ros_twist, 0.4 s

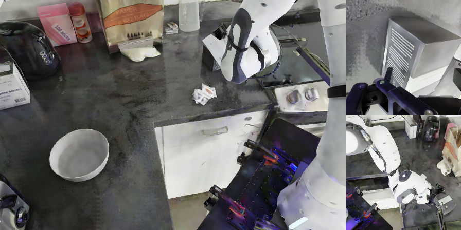R 501 -423 87, 46 -47 -75, 81 -13 57, 88. Camera 115 420 715, 40 -52 -75, -80 -61 0

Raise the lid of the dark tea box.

twist: {linear: {x: 0.056, y: -0.020, z: 0.002}, angular: {x: 0.00, y: 0.00, z: 0.00}}
gripper: {position: 0.088}
